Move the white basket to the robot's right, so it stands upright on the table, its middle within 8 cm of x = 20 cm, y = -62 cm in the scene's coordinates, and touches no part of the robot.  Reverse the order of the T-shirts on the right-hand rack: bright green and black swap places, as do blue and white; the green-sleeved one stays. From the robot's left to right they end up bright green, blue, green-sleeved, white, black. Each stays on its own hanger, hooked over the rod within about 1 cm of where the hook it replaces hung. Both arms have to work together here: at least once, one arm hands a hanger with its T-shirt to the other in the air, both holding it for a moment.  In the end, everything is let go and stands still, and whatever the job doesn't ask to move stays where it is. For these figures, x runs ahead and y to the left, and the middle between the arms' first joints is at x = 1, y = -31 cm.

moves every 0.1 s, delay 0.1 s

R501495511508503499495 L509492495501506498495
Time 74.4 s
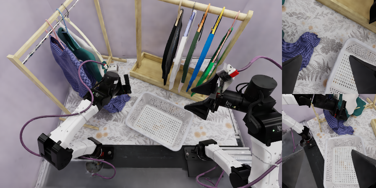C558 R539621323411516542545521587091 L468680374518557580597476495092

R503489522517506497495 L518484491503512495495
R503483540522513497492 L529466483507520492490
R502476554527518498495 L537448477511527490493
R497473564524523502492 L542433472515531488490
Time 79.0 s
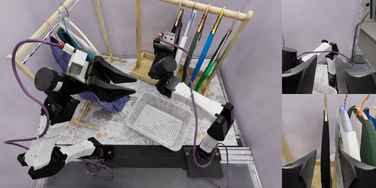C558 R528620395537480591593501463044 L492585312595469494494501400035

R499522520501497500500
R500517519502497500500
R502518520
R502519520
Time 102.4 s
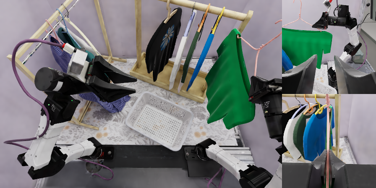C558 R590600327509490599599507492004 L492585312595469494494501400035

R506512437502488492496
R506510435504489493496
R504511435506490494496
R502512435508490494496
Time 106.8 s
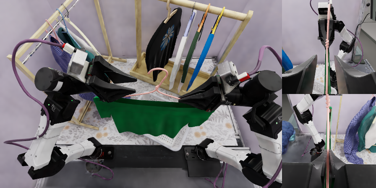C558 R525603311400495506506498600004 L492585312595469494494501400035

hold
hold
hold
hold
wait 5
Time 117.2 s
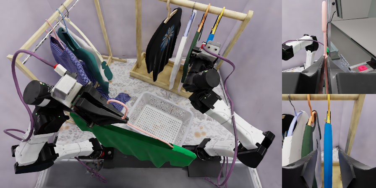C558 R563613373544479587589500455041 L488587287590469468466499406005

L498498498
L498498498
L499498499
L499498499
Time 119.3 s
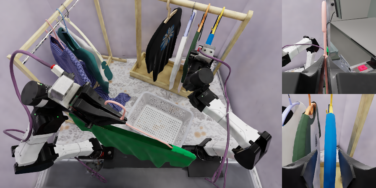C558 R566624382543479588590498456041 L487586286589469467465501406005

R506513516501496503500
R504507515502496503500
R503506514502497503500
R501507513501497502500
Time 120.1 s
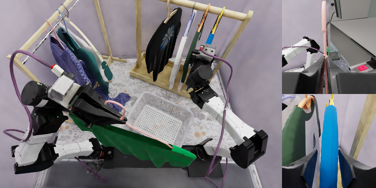C558 R570630390541479589590497457041 L487586286589469467465501406005

R504503507
R502502505
R501500503502499503500
R500498501502499503500
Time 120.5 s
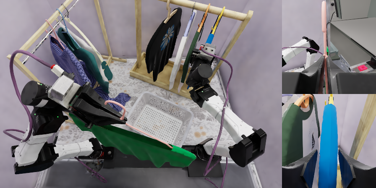C558 R571631391542480589590497457041 L487586286589469467465501406005

R500498500502499503500
R500498500502499503500
R500498500502499503500
R501498500
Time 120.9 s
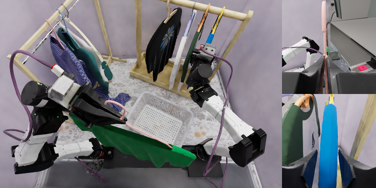C558 R571631392541480589590498457041 L487586286589469467465501406005

R501498500
R501498499
R500498499
hold
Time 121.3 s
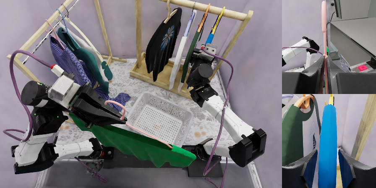C558 R571631392541480589591500458041 L487586286589469467465501406005

hold
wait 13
R501499499500501500460
R501499499500501500460
R501499499500501500472
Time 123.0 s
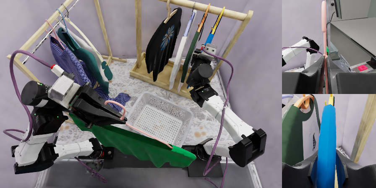C558 R571631392541480589591500458023 L487586286589469467465501406005

R502499499500501500482
R502499499500501500482
R501499499500501500482
R501494498
R501488497
R501489497
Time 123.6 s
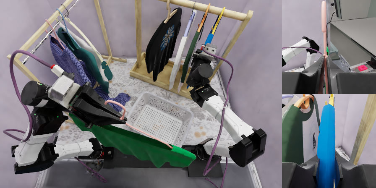C558 R571631392541480589591500458018 L487586286589469467465501406005

R501489497
R500490498
R500490498
R500490498
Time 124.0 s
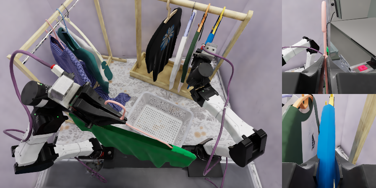C558 R572631392542481589590499457018 L487586286589469467465501406005

R500491498
R499492499
R499495499
R498497500
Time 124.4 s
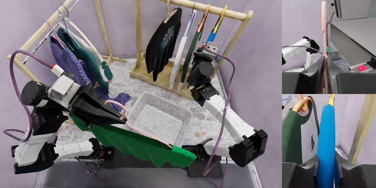C558 R572629391543480588590499456018 L487586286589469467465501406005

R499498500
R499498500
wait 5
R501500500501496500490
R502501500500492499490
R510501496500489499490
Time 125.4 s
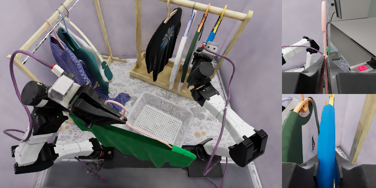C558 R572629391542480589590499457018 L487586286589469467465501406005

R517504493499488499490
R521510492498487500490
R521511492499488501490
R519511493499488502490
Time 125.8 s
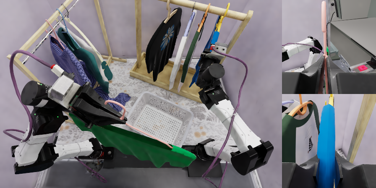C558 R576626389534479592593497465018 L487586286589469467465501406005

R516511493499488502490
R515511494499488503490
R514511494499488503490
R513511495499488503490
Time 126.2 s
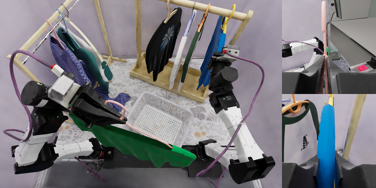C558 R585626385525479594596497474018 L487586286589469467465501406005

R512511495499489503490
R512511496499490503490
R511511496499491503490
R507511498499492503490
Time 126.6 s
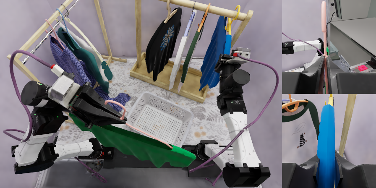C558 R590626382518479596598497481018 L487586286589469467465501406005

R506512499500495503490
R505513501500496503490
R507514501500498503490
R508512501500499503490
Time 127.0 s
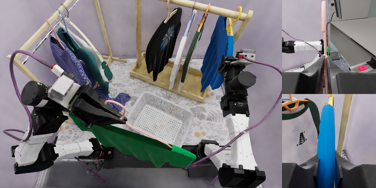C558 R592627381513479597599497486018 L487586286589469467465501406005

R506513502500500503490
R504513502500500503490
R504514503500500503490
R504512503501500503490
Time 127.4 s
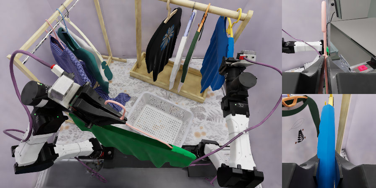C558 R593629380513480597599497486018 L487586286589469467466501406005

R504509503501500503490
R504506502502501503490
R504504501502501503490
R504505501502501503490
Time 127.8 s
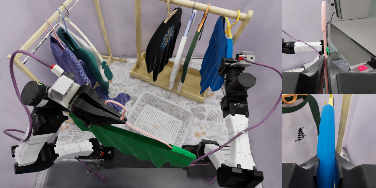C558 R593630381512481597599497487018 L487586286589469467466501406005

R504505502502501503490
R504504501502501503490
R503502501
R502502501
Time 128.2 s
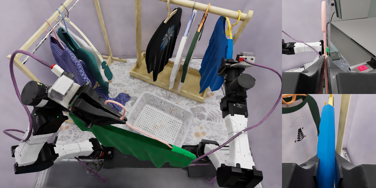C558 R594631381513480597599499487018 L487586286589469467466501406005

R501501500
hold
hold
hold
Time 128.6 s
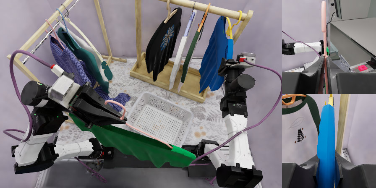C558 R594631381513479597599501487018 L487586286589469467466501406005

hold
R501501500499500499518
R501502500499500499518
R499502494497500500516
R498508489493500500500
R496505480491501501500
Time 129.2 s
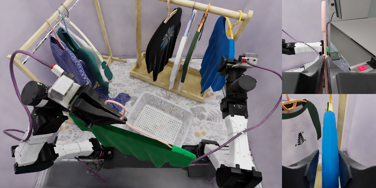C558 R594628379514475596599500486035 L487586286589469467466501406005

R495501472488502501500
R495485465489503501500
R495473461490505501500
R490471472493505500500
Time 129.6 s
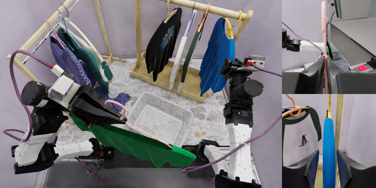C558 R593619369515472595599501485035 L487586286589469467466501406005

R487478485495505500500
R475499510493505500500
R467513529491505499500
R457521541489508498505
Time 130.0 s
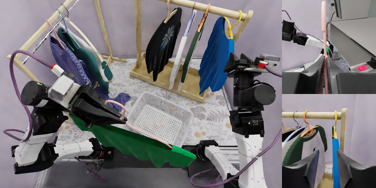C558 R584603360512463592599505489035 L487586286589469467466501406005

R456519543490512497505
R455516536491516497505
R457511528493518498500
R458506520494519498500
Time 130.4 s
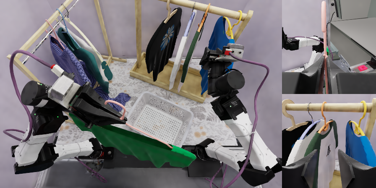C558 R565609374514470594599505487040 L487586286589469467466501406005

R459505516493519498500
R460505512493518498500
R460508512492517498500
R465513510491513496500
